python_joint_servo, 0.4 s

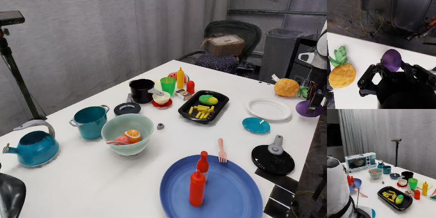R joints -39 7 0 -150 0 157 -53, 330 -270 55, -2 1 -100, -25 97 2, 61. Camera 311 588 487, 56 -63 -53, -76 -65 -3
arm.servo_j([-0.682, 0.126, 0.000, -2.622, 0.008, 2.739, -0.931])
arm.gripper.move(0.061)

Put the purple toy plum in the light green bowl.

arm.servo_j([-0.581, -0.070, 0.073, -2.684, 0.139, 2.646, -0.971])
arm.gripper.move(0.021)
